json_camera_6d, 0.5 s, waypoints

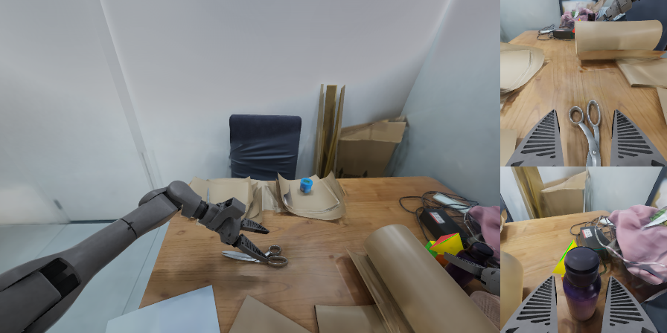R 654 285 604, 26 8 96, 95 18 -27, 94. L 51 264 683, 80 53 27, -6 53 -85, 98. Base. Camera 657, 0 -84 -54
{"right": {"position": [0.654, 0.285, 0.604], "rotation": [0.195, -0.981, 0.026, 0.946, 0.181, -0.270], "gripper": 0.094}, "left": {"position": [0.051, 0.264, 0.683], "rotation": [0.590, -0.663, -0.460, -0.062, 0.531, -0.845], "gripper": 0.098}, "base": [0.000, 0.000, 0.000]}

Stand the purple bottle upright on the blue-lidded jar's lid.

{"right": {"position": [0.655, 0.285, 0.604], "rotation": [0.195, -0.980, 0.025, 0.946, 0.181, -0.268], "gripper": 0.094}, "left": {"position": [0.055, 0.260, 0.681], "rotation": [0.587, -0.651, -0.481, -0.094, 0.536, -0.839], "gripper": 0.100}, "base": [0.000, 0.000, 0.000]}
